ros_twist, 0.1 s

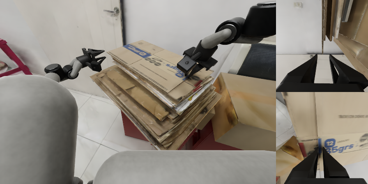R 440 -149 167, 15 11 -98, 76 63 19, 12. L 649 251 150, 69 -72 -1, -1 1 -100, 35. Base. Camera 64 60 439, 71 -1 -70, 0 -100 1

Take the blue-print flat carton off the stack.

right_twist: {linear: {x: 0.010, y: 0.011, z: -0.001}, angular: {x: 0.00, y: 0.00, z: 0.00}}
right_gripper: {position: 0.012}
left_twist: {linear: {x: 0.000, y: 0.000, z: 0.000}, angular: {x: 0.00, y: 0.00, z: 0.00}}
left_gripper: {position: 0.035}
cmd_vel: {linear: {x: 0.000, y: 0.000}, angular: {z: 0.00}}
